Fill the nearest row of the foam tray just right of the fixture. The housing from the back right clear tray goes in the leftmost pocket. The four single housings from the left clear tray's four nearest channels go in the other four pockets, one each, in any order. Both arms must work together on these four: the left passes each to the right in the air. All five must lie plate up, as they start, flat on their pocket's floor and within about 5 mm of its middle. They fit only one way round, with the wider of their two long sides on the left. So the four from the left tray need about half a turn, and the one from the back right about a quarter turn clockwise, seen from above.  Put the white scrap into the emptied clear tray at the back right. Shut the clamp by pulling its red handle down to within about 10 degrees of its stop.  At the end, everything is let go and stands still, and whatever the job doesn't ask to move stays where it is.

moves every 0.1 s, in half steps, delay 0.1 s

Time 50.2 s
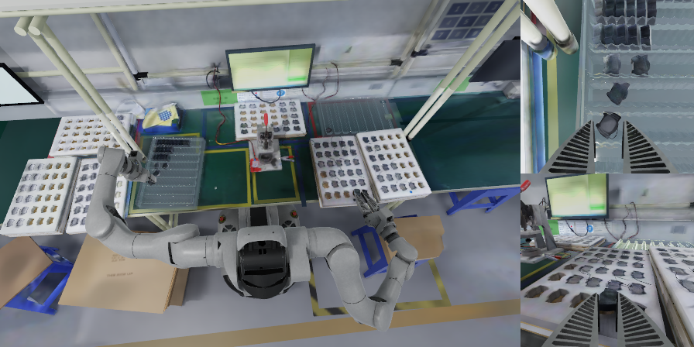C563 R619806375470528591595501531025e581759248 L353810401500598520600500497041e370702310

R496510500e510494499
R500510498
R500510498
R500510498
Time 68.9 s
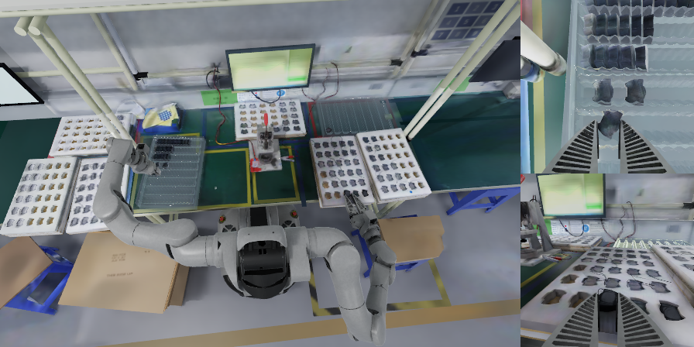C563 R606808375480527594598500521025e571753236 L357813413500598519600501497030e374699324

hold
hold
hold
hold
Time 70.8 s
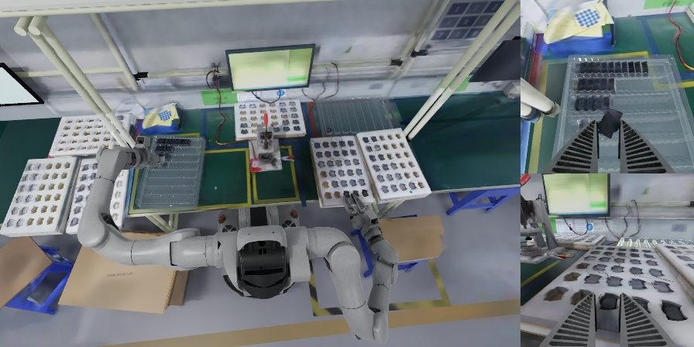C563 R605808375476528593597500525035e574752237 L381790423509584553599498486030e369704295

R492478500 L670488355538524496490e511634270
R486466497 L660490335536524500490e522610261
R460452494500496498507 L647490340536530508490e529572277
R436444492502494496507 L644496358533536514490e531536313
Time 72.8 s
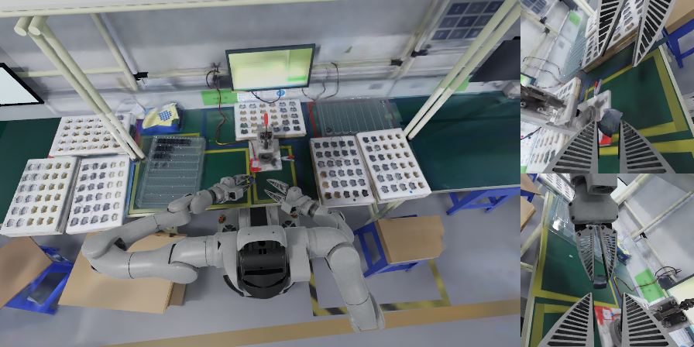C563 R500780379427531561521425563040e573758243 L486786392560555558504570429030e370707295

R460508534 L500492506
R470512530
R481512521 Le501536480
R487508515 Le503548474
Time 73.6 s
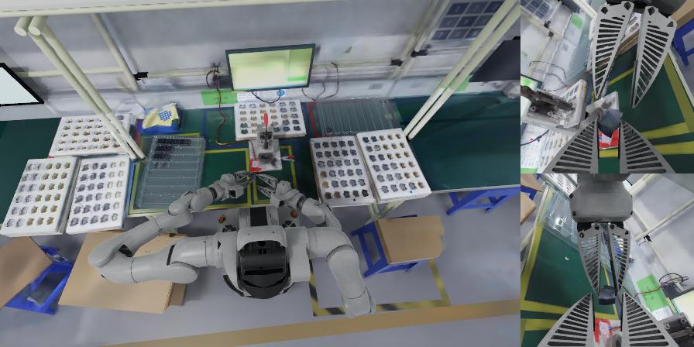C563 R493782385427532561519424562040e571764251 L486785393560554559505571430030e370716291

hold
hold
hold
hold
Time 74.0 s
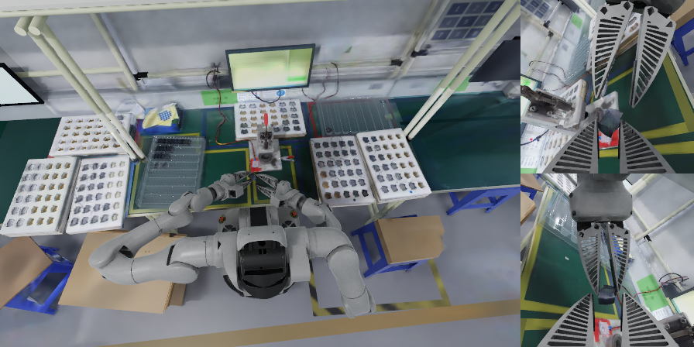C563 R493782385427532561519424562040e571764251 L485785393560554559505571430030e370716290

hold
hold
R496502502
R494502506
R489502511500496498500
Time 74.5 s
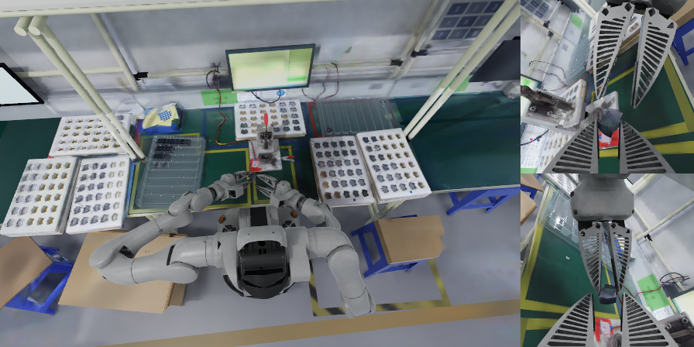C563 R492783385427532561519424562040e571765252 L485785393560554559504571430030e370717290

R485504517500496496500
R481502519
R481502519500498498500
R487502515500498498479
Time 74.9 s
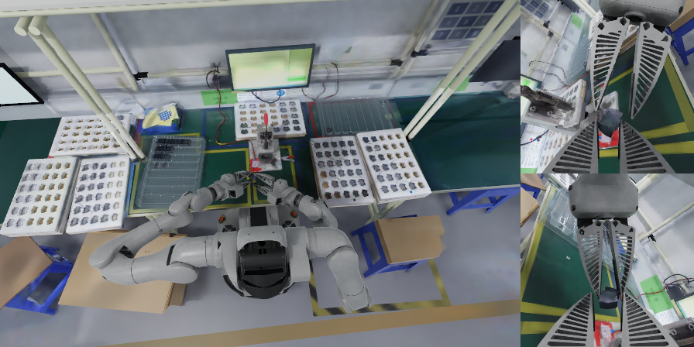C563 R489785388427534559516424564040e570767256 L485785393560554559504571430030e370717290

R493498512502498500479
R496498506500500500491
R498498504500500500494
R500498502500500500494 L504498498
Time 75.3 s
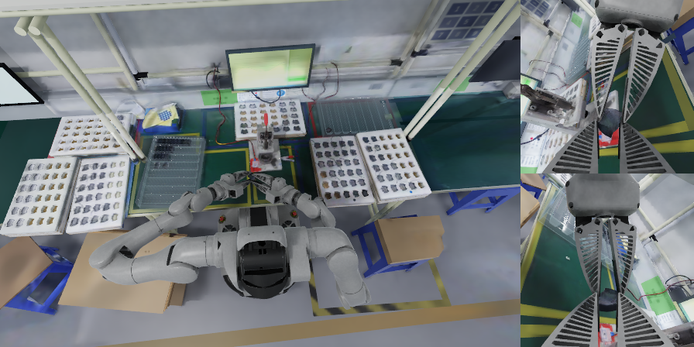C563 R488785389427535559515424564026e570768258 L485785393559555559505571430030e370717290

R500496502502500500494 L504498498
R500498502502500500504 L504498498
L504498498
L504500498
L504500498
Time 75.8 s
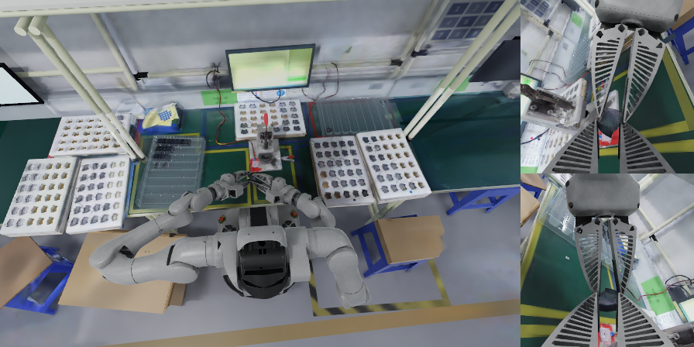C563 R488785389427534559515424564026e570768258 L485786393559555559505571430030e370717290

L502498498
L502498498
L504498498
L504500498
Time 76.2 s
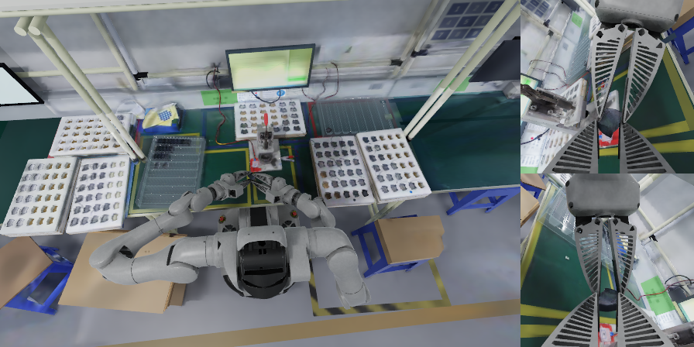C563 R488785389427534559515424563026e570768258 L485785393559554559505571430030e370717290

L502500498500502500514
L502498498500502500513
L502498498500500500510
L502502496
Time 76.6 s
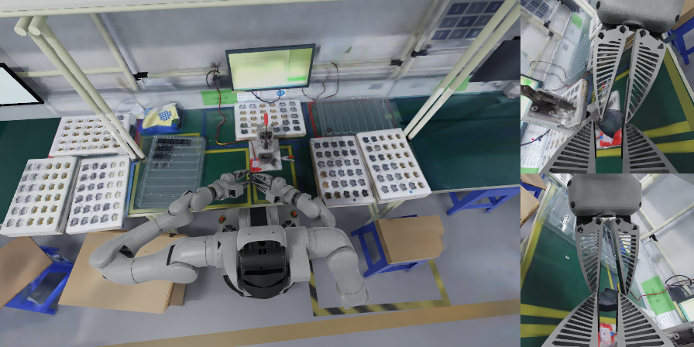C563 R488785389427534559515424563026e570768258 L485785394559554559504572430040e370717290

L502502496
R500496502 L502502496
R500496502 L502502496
R498496500 L502502496
R498496500 L498498494
R500496502 L496496492
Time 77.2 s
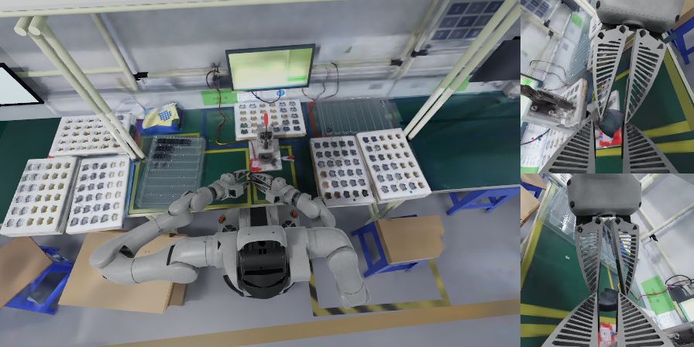C563 R488785389427534559515424563026e570768258 L485784394559554560504572431041e370717288

R504494496 L483494483496498498500e503522450
R508492492 L469490476494496496500e504532424
R531490484498504504500 L447500477487482487500
R550488475496506508500 L429508482481472485500
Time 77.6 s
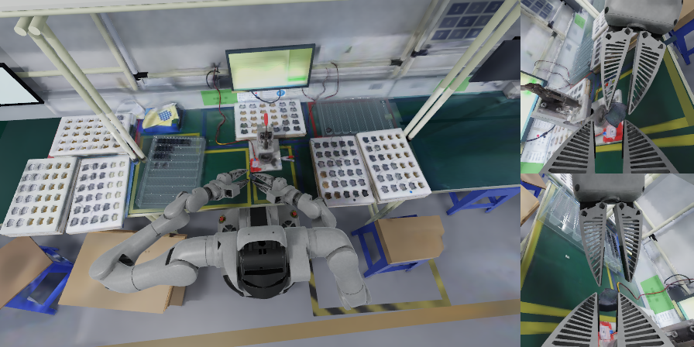C563 R493784388428534560518425564026e571765253 L477780392557554562512569429041e371721275

R580498470491516518500 L414516491475462479500
R602506468487524525500 L404520503473456476500
R622522467480532531500 L397518510473454476500
R632526471478538535500 L397516512473454476500
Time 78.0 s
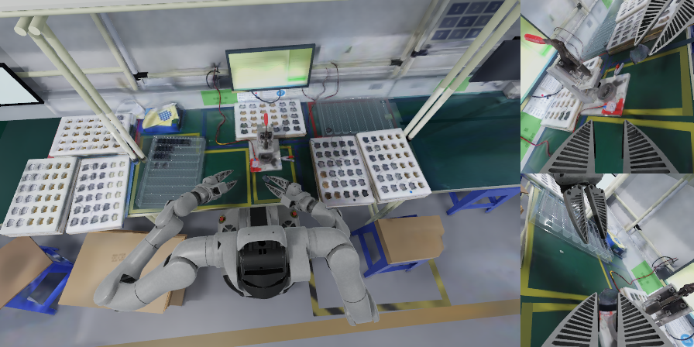C563 R511784384433528568538434565026e570758243 L460782392549556567540554426041e375727262

R640528474478540537500 L397514514473452474500
R642528474478540537500 L397510516475452475500
R642528474478540537500 L397508518477452477500
R644526476480540537500 L397508518475452477500e516538507
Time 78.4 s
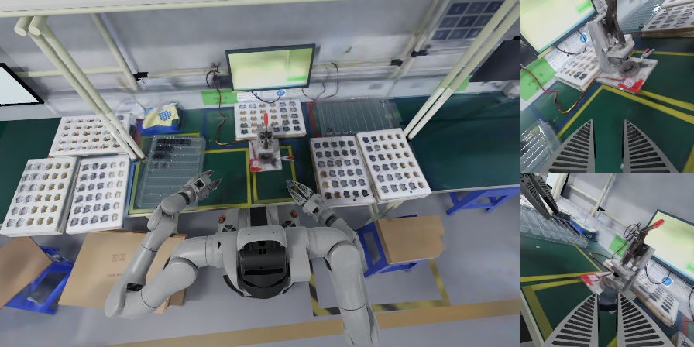C563 R540789380447524582571459558026e565750232 L439785395536561570571531437041e380734256

R643526478480542535500 L397506518475454477500e513540523
R644526476478540535500 L393508520477454479500
R640530476478538535500 L405504519479458481500
R629532477480534531500 L417500517483462481500
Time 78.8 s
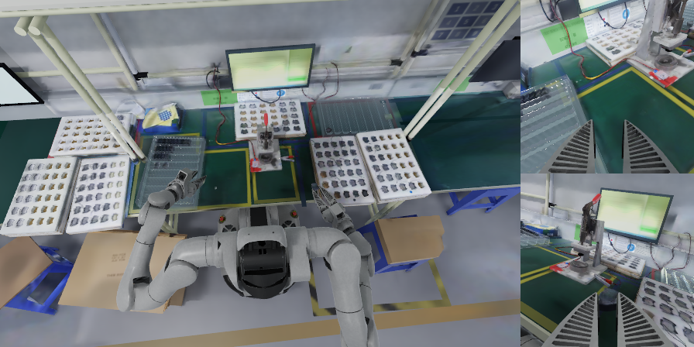C563 R570793376466525591592487538026e562746229 L419788397524569568591509459041e382741260

R609536484487526523500 L441498515489472487500e486494529
R593540491491518516500 L459500510492484492500e477470515
R568536500496508508500 L474502503496492498500
R550532505 L488504499
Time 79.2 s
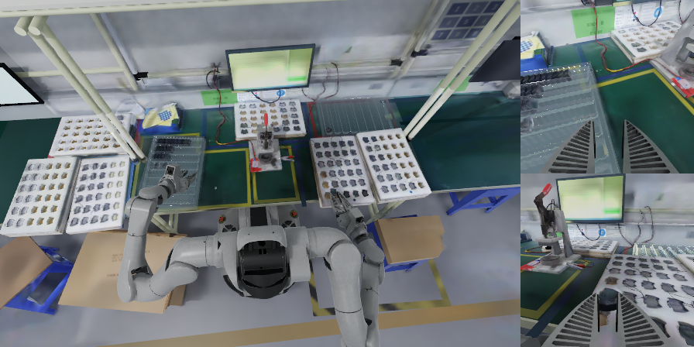C563 R590803373475529592597501526026e564748230 L410787400520571568596501471041e381741265

R532518508 L498504498e484472495
R522506507 L498504498e480462495
R512496505 L492506496
R506492504 L496506496
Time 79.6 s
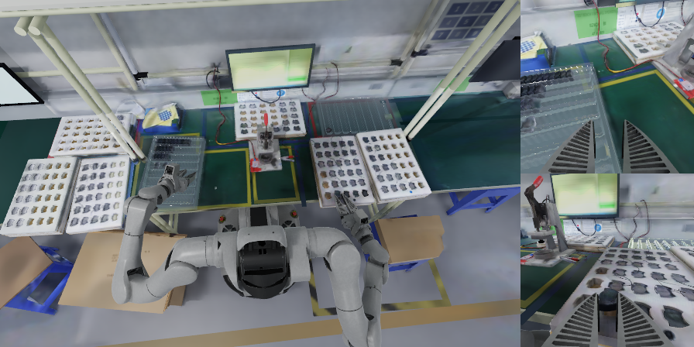C563 R593806374475529592597501526026e566750233 L411787400520571567596500471041e379738264

R504492504
R504492504
R502492504
R502494504
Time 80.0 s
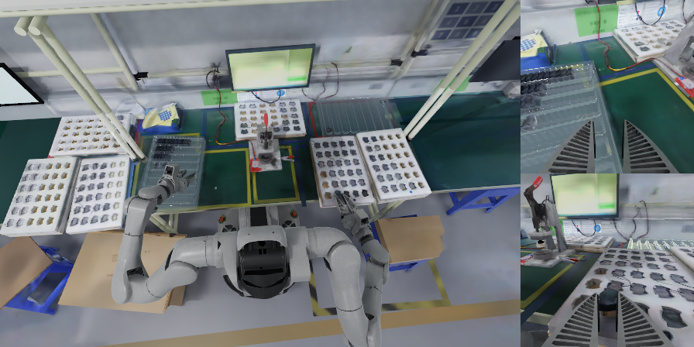C563 R593805374475529593597501526026e566750233 L410787399520571567596500472041e379738264

R502496502
hold
hold
hold
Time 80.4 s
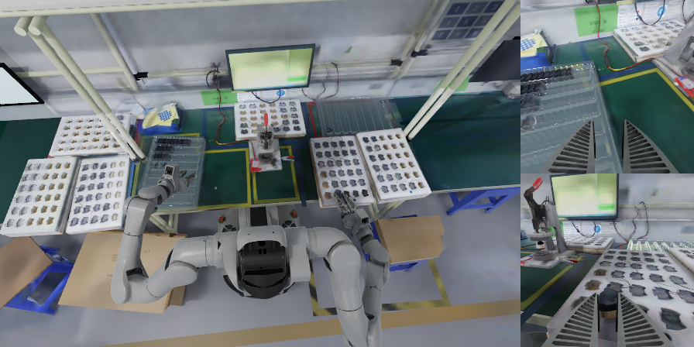C563 R594805374475528593597501526026e566750233 L410787399520571567596500472041e379738264

hold
R500500500500502500500
R500502500
R500506500500506500500
R498510498500510500500
R494510498500508500500
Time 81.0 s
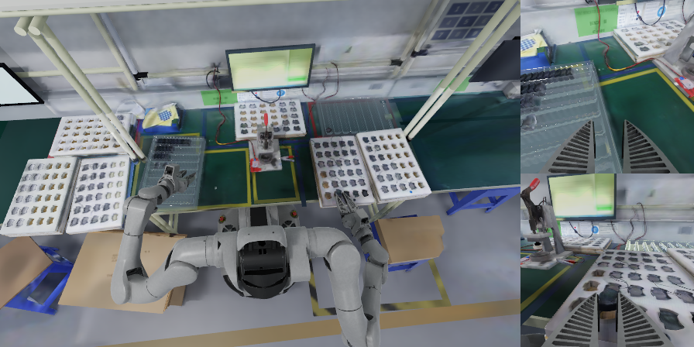C563 R594805375478527594598501522026e565751233 L410787399520571567596500472041e379738264

R496512496500508500500
R498512496
R498510496
R498510498
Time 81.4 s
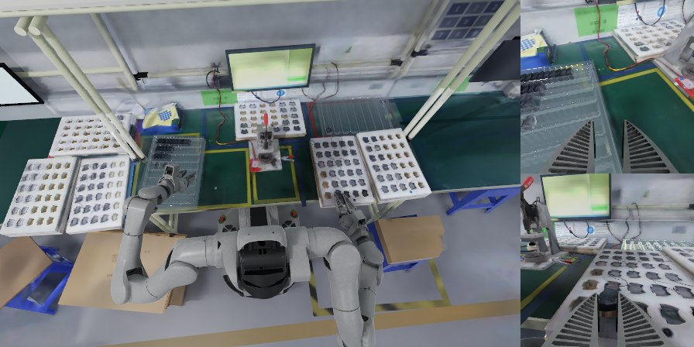C563 R594806374482527594598501519026e562751232 L410787399520571567596500472041e379738264

R498510498
R498510500
R498510500
R496508500
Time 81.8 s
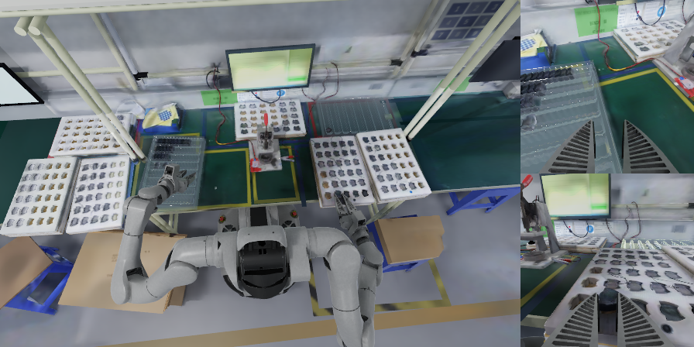C563 R594807374482527594598501519026e562751233 L410787399520571567596500472041e379738264

R496508500
R496508500
R498506500
R498504498
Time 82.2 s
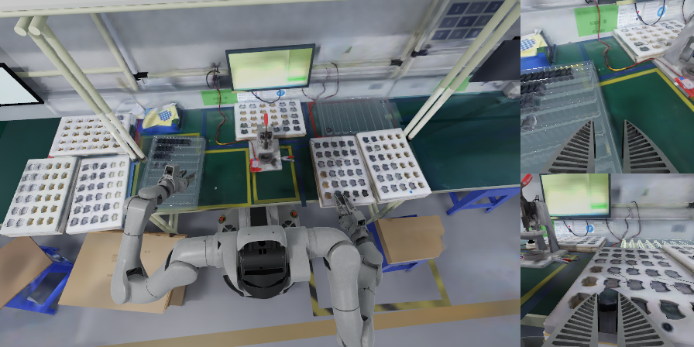C563 R594808374482527594598501519026e561751233 L410787399520571567596500472041e379738264

R496504498
R496504500
R496504498
R498504498
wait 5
R500500500500498500500
R502500500500494500500
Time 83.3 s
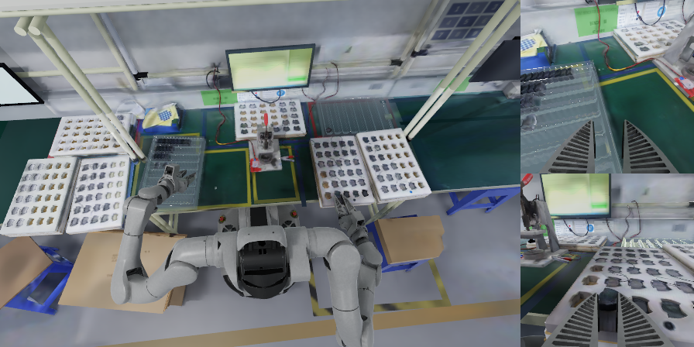C563 R593808374482528594598501519026e562751233 L410787399520571567596500472041e379738264

R500498502500492500500
R500498502500490500500
R502498502500490500500
R500498504500492500500
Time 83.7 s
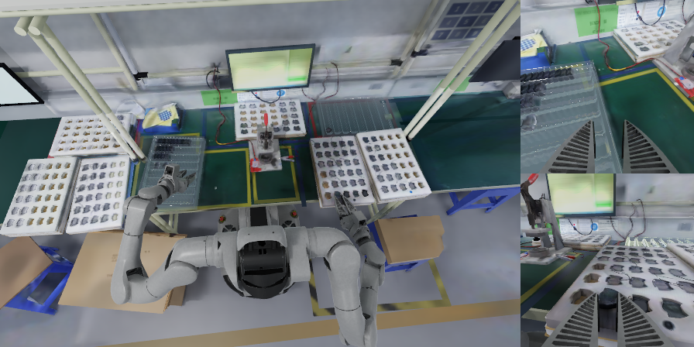C563 R593809374476528593597501525026e565752234 L410787399520571567596500472041e379738264

R500496504
R500496502
hold
hold
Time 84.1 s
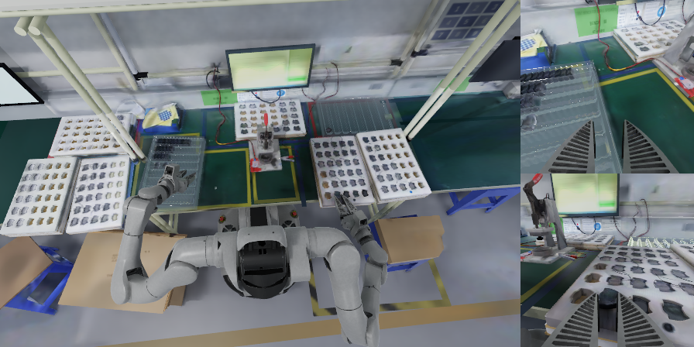C563 R593809374475528593597501526026e566752235 L410787399520571567596500472041e379738264

hold
hold
hold
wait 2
R502500500500500500514
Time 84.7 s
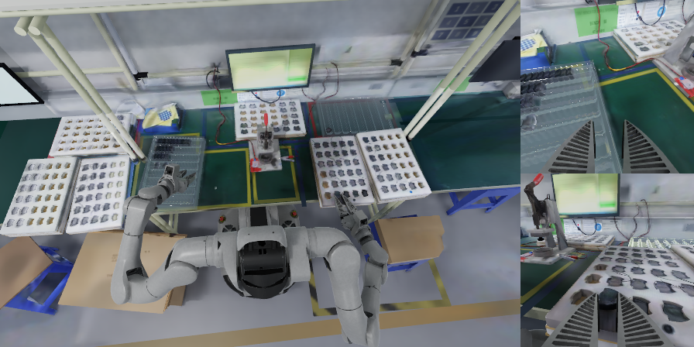C563 R593808374474528593596501526026e566752235 L410787399520571567596500472041e379738264

R502500500500500500511
R500500500500500500506
hold
hold
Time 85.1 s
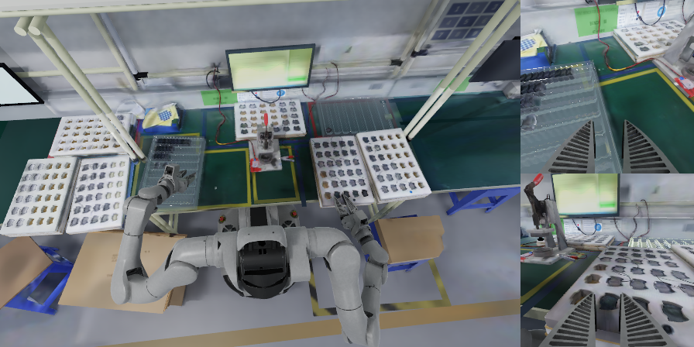C563 R593808374474528593596501526035e567752235 L410787399520571567596500472041e379738264

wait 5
R500494500
R500486502
R501468518
R500454534
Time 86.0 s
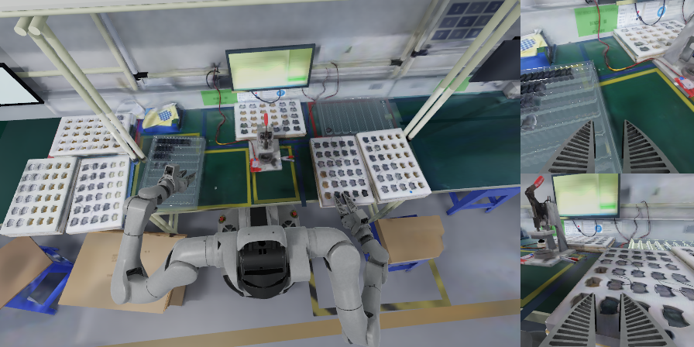C563 R593805376474528593596501526035e569752235 L410787399520571567596500472041e379738264

R500450570496496498505
R498452598490492495505
R499462632484486491500
R499478650479480487500
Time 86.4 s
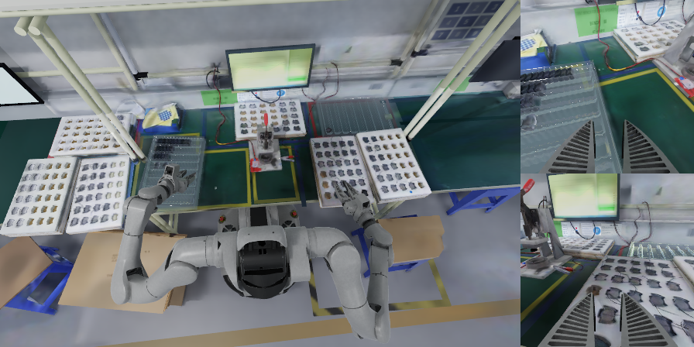C563 R594797397469538587595501533039e586754250 L410787399520571567596500472041e379738264

R503484662475474483500
R509488667473474480500
R506486669473472482500
R511480665475474483500
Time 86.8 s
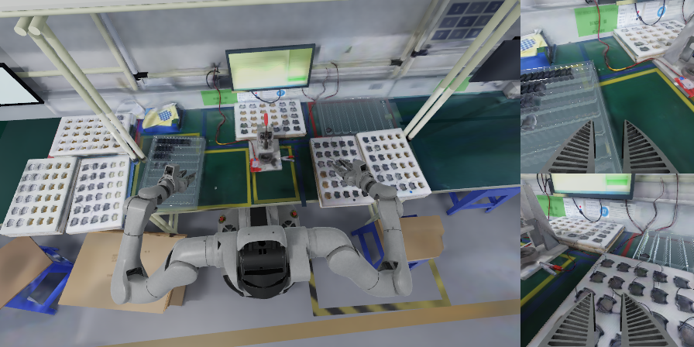C563 R592800424459556572588502548039e605753278 L410787399520571567596500472041e379738264

R525466616489486485500
R530454602495492488500e513458627
R510484563492492494500e501476592
R520466579494494492500
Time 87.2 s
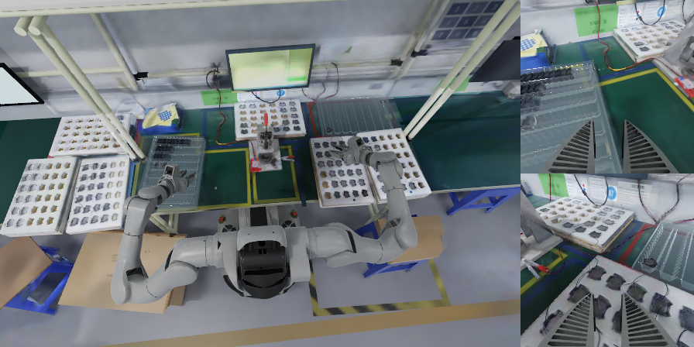C563 R594800443457568560582502557039e612744311 L410787399520571567596500472041e379738264

R514478567494492492500
R518462569498496494500
R515470561498496494500
R506478538
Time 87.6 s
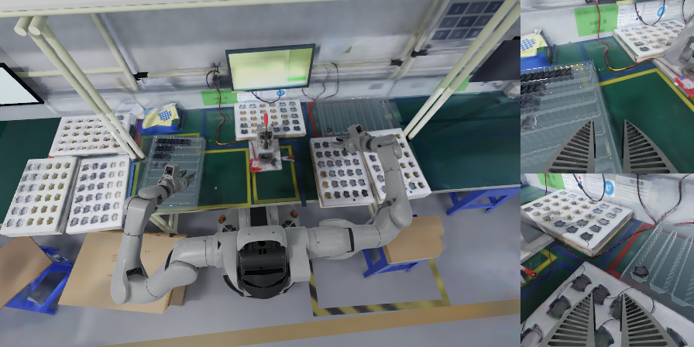C563 R596798453458572555580501560039e610741324 L410787399520571567596500472041e379738264

R501478522
R500496504
hold
hold
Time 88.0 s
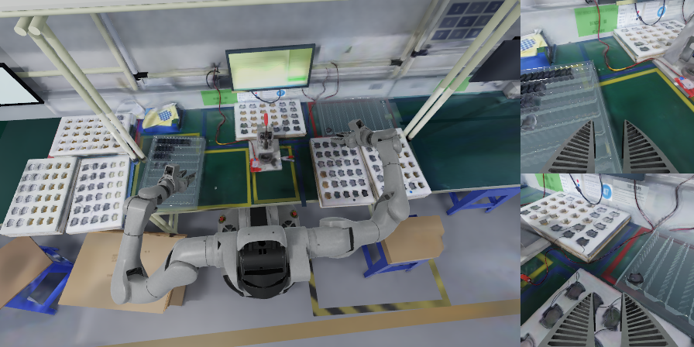C563 R596796454458572555579500561039e609739329 L410787399520571567596500472041e379738264

R500504504500496494500
R500504508499492490500
R497502518499484478500
R500496530500478468500
R496490540500472460500
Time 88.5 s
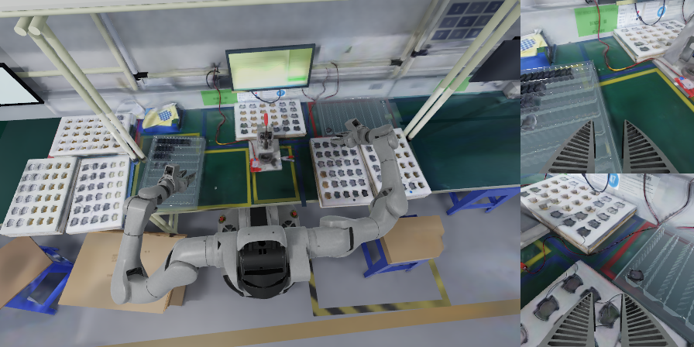C563 R597800456464580549572490569039e607738334 L410787399520571567596500472041e379738264

R495486548501470454500
R493482550503468454500
R491482550501468454500
R491488548501468454500
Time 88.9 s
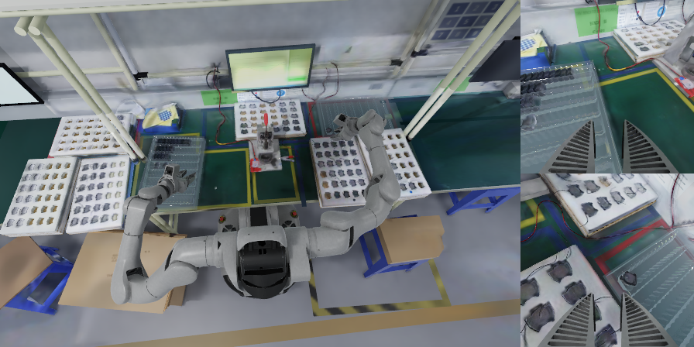C563 R597801464487591540544469584039e600733346 L410787399520571567596500472041e379738264

R487486549501466454500e469470548
R489492545499466454500e467470546
R495482552501468452500
R491486548501468452500
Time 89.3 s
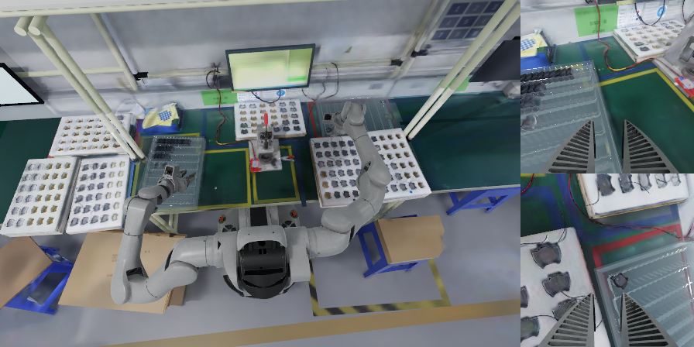C563 R598802470508592538514461591039e594729353 L410787399520571567596500472041e379738264

R488494543499466454500
R490500541496470458500
R488504539496472460500
R486512537500478472500
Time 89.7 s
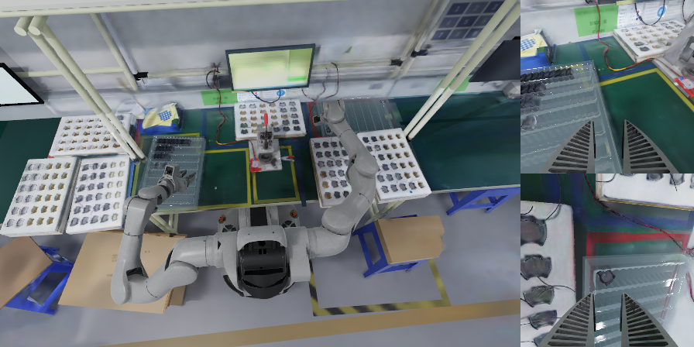C563 R597804479530587540480465591039e584728360 L410787399520571567596500472041e379738264

R488520537501486482500
R494526530501492490500
R491528526e451494521
R495520518
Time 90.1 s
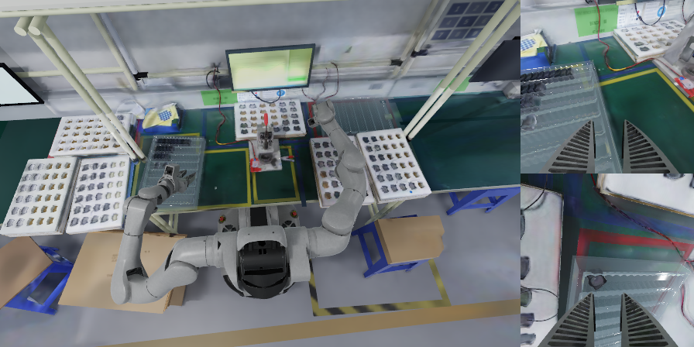C563 R597809483534584542473466590039e577729363 L410787399520571567596500472041e379738264

R493508514
R494506508
R494504502
R496502500
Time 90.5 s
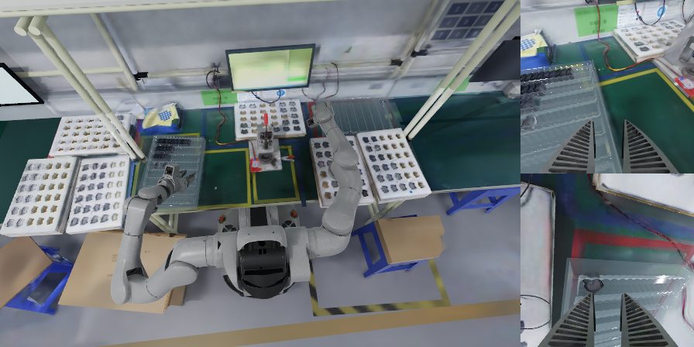C563 R596810485534584542473466590039e573729365 L410787399520571567596500472041e379738264

R496502500
hold
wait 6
R500502500
R500506500
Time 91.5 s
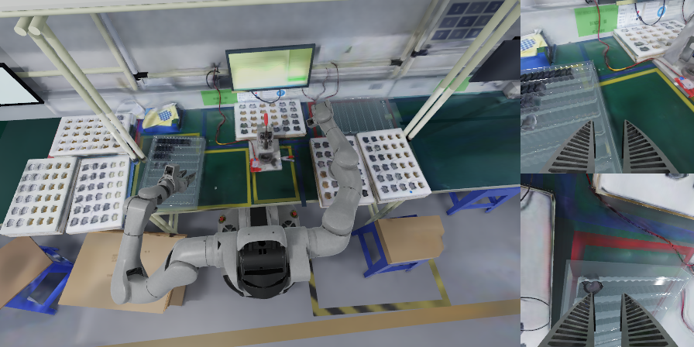C563 R596810485533584542472466590039e572729365 L410787399520571567596500472041e379738264

R500510500e482500505
R498512498498502500500e480500505
R496512498e480498507
R494502504
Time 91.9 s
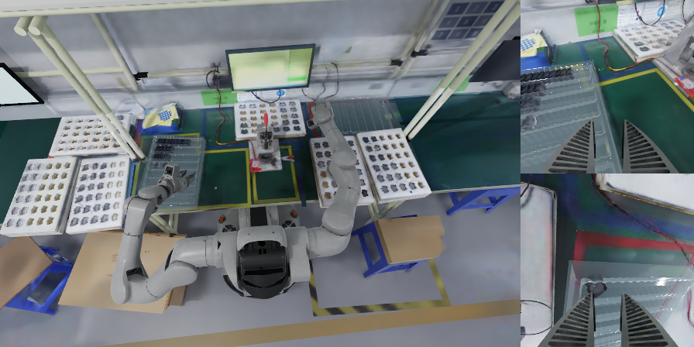C563 R597812484534585541474467591039e571729365 L410787399520571567596500472041e379738264

R492502506
R496506504
R494504502
R496500502
